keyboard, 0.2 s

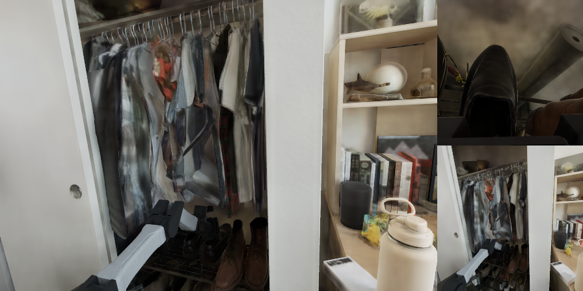R -45 662 976, 46 56 69, 89 -34 -31, 34. Camera 492, -1 18 98, 100 6 0

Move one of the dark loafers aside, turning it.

-
